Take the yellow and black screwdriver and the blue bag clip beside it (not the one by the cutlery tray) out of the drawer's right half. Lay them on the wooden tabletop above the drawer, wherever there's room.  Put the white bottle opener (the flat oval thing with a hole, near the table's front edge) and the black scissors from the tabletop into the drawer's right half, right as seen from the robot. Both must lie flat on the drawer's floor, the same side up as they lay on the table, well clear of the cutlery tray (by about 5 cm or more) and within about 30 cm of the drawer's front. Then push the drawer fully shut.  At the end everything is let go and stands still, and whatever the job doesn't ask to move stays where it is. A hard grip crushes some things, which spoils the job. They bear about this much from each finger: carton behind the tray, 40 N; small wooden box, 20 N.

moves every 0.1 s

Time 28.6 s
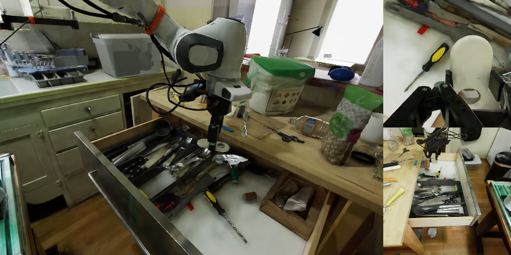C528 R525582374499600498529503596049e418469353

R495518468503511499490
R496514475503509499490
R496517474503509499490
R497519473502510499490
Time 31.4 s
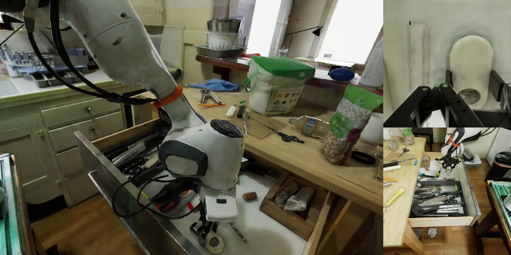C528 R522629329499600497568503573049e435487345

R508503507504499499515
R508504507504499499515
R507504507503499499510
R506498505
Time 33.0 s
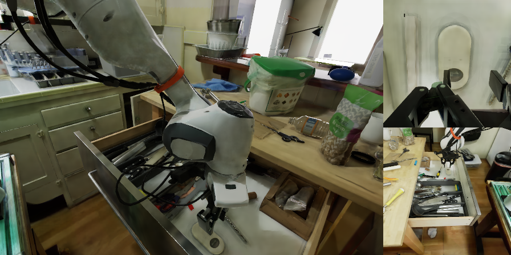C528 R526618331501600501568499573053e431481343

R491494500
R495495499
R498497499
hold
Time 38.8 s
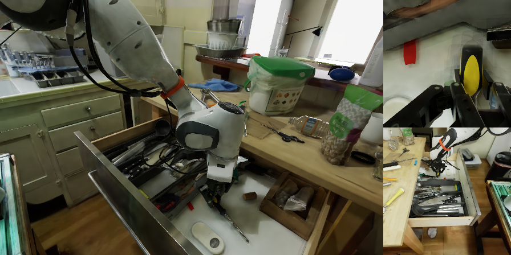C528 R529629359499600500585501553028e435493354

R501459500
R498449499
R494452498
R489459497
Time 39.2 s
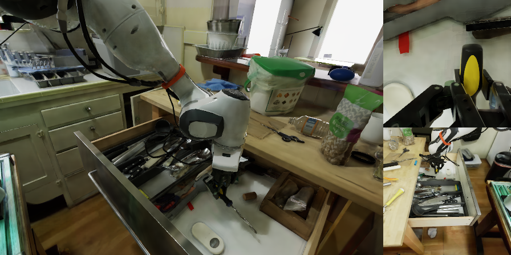C528 R533619360502600502585497553028e433488353

R486472496498500503490
R484483495498500503490
R484490495497500503490
R484492495497500503490
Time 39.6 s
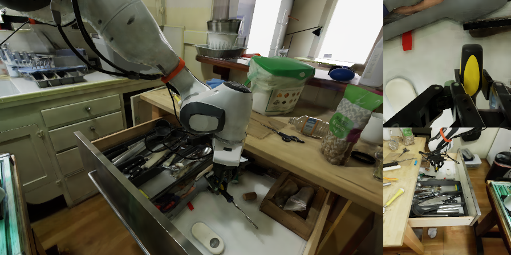C528 R533615360502600502585497553028e432486353

R486491496497500502490
R487490496497500502490
R489490497
R491491498
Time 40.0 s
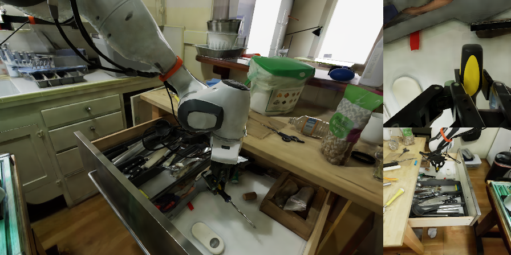C528 R530614359500600500584500554028e430484354

R495494499
R498498499
hold
R501503500
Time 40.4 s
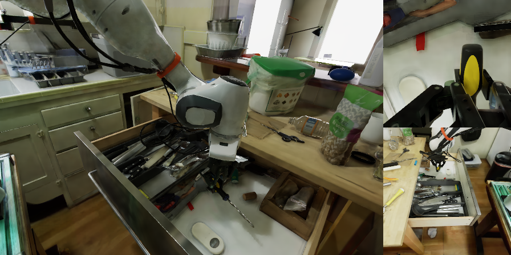C528 R529612359500600500585501553028e429483354

R502503500
R503502501
R503502501
R503502501
R503502501
R503502501
R503502501
R502497505
R501492510500499500490
R497477523500497500490
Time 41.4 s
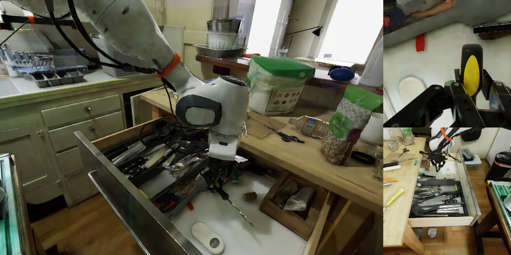C528 R529612360500600499585500553028e429482354

R493463534501496500490
R488448545501495500490
R484437551501495501490
R481433552501495501490
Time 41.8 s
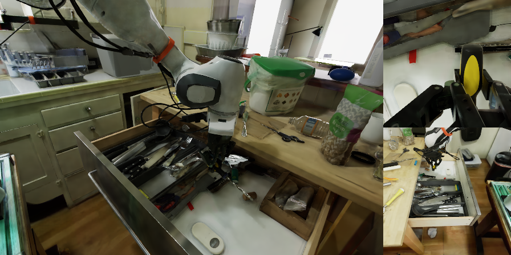C528 R528600374501600500582499558028e424477357

R479433551500495501490
R479438552500495501490
R479442553500495501490
R481454549500495501490
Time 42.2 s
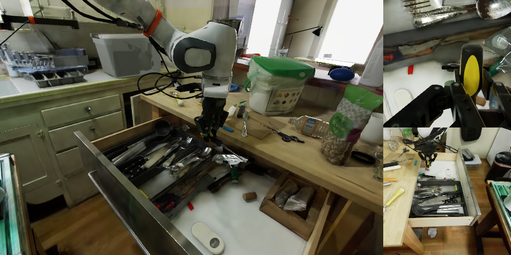C528 R522582391501600500578499562028e416470359

R484464545500495501490
R486471540500496501490
R490480529500497501490
R490483531500497501490
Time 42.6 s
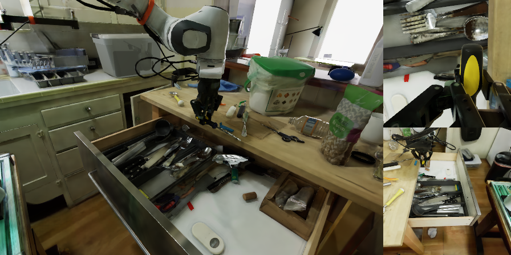C528 R519574403501600500576499565028e412468362

R489484535500497501490
R487483541500496501490
R489485535500497501490
R489488538500497501490
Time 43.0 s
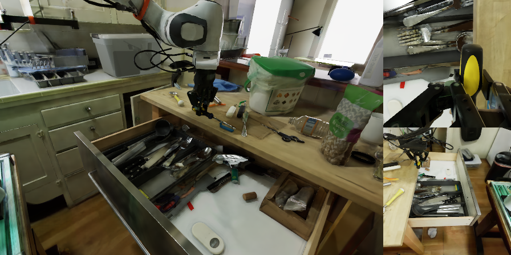C528 R515570414501600500574499568028e411468364

R490491539500497501490
R490493544500496501490
R493496537500497501490
R494501539499497501490
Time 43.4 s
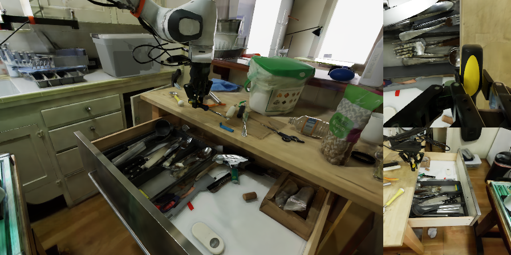C528 R512567425501600500572499570028e410470368

R494504541499497501490
R493505546500497501490
R495505539500497501490
R496515535
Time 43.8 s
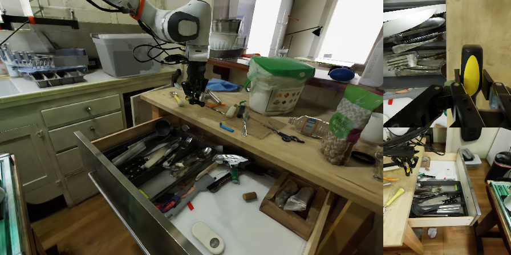C528 R509569436501600500570499572028e411473372

R497525531500497501490
R498527525
R500529519
R503527514
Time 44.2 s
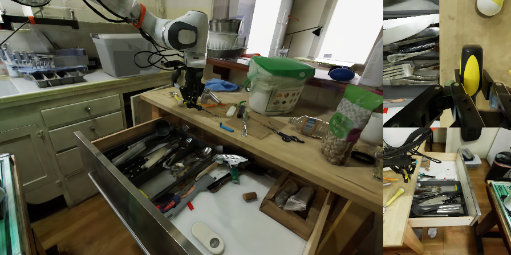C528 R506576442499600498568502573028e412478375

R506520510
R506515509
R506508509
R505503509
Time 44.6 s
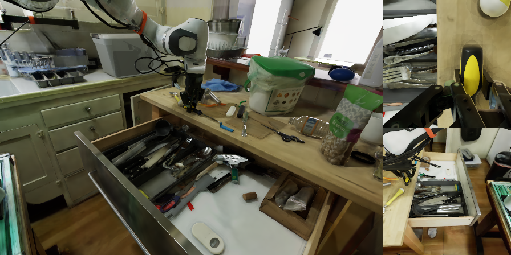C528 R507581442499600498568502573028e413480377

R505501508502500499515
R504500508503500499515
R504501508502500499515
R504501507502500499509
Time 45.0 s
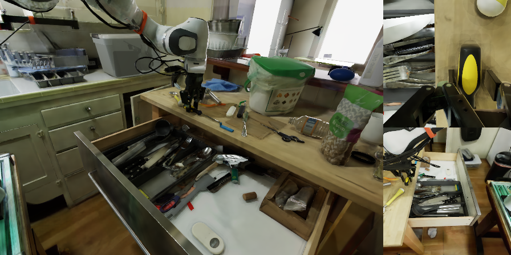C528 R507580443500600498568501573042e413480377

R503495507
R502489505
R501471503
R499454501
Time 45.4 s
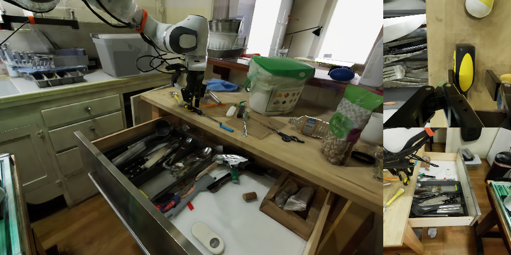C528 R509578445501600500568499573043e413480377

R497439498
R495429495
R494439492
R494454490
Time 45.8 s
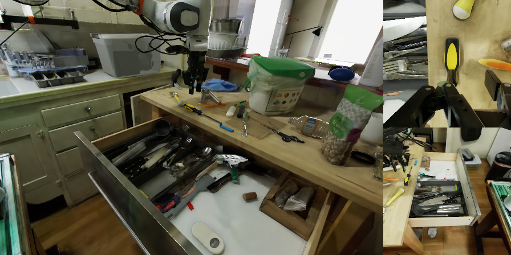C528 R509559447502600502568497573043e412477375

R495475490498500502500
R495490490498500502500
R496497490497500502500
R495499491497500502500
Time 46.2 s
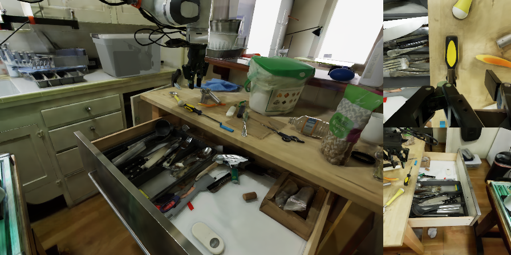C528 R509555446502600502568497573043e411475374

R495499491497500502500
R496499492498500502500
R497498493
R498497495
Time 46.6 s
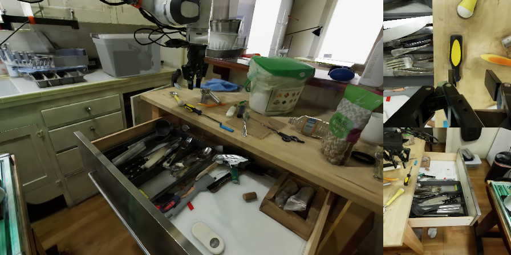C528 R508555445500600500568500573043e411475374

R498497497
R499497498
R499498499
hold
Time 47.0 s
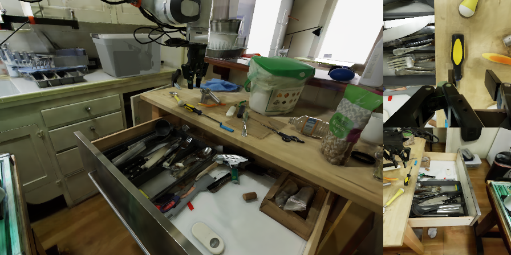C528 R508555444500600500568500573043e411475374

hold
hold
hold
R503501497499497499500
R507501494498495499500
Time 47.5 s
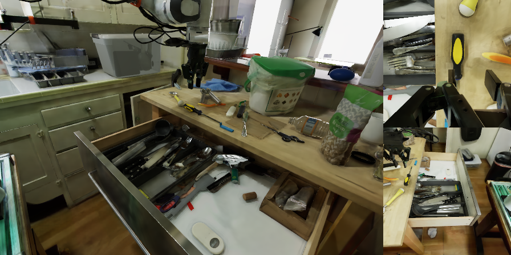C528 R508554444500600500568500574043e411475374

R519501485497490496500
R530501479496485495500
R539501474495482493500
R545501474496480491500
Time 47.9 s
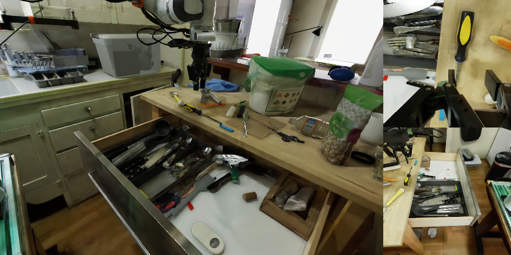C528 R515554436505600495557502582043e412475372

R541503481497482492500
R543505484497482491500
R544506484497481490500
R541506487498483490500
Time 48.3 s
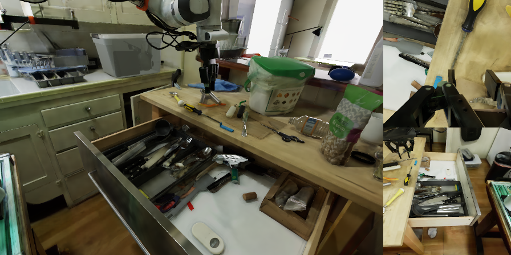C528 R525553428513599492543502590043e414476370

R543506485498482490500
R544506483498480490500
R539506484499482491500
R540506482499482490500
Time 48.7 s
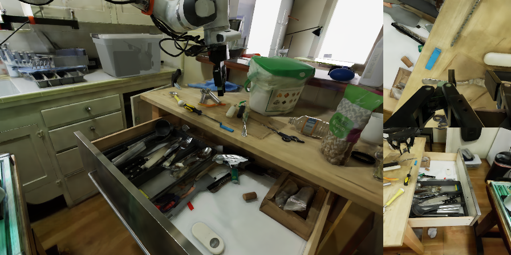C528 R536553422522597493527501596043e417476368

R541506481499481489500
R536506484499482490500
R536506482500481490500
R538505481500480490500
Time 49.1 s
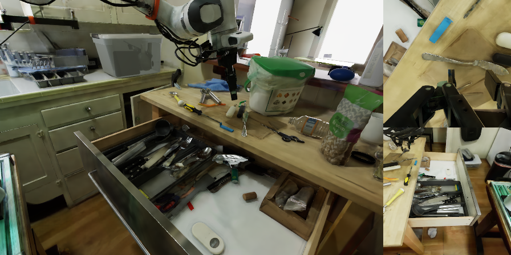C528 R547553415531595496510501599043e419477365

R534504484501482491500
R535504483502482491500
R537504483502481490500
R534505487503482491500
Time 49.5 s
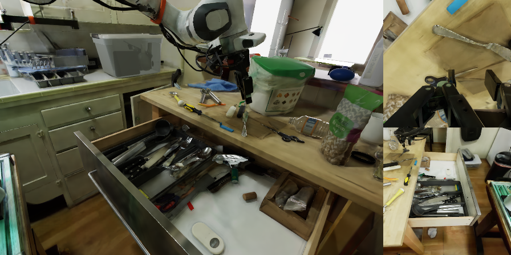C528 R557553407539592501493502600043e422477361

R536506486503482490500
R538506486504480490500
R534505489505482491500
R537505486505482491500
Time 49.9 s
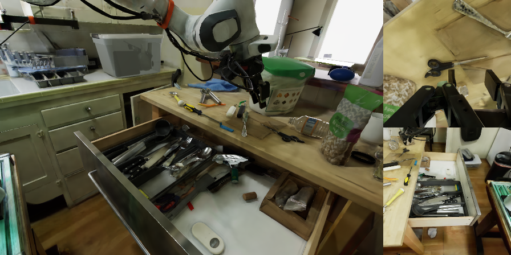C528 R566554400545589509476502597043e426479355

R540503484506481490500
R538502488506483490500
R542503486507482489500
R546505485507480489500
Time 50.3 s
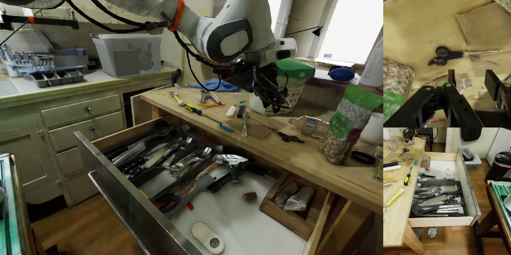C528 R574554393548585520459501591042e430482348

R540505490507484490500
R539512490508483489500
R536516493508483489500
R531516497508485490500
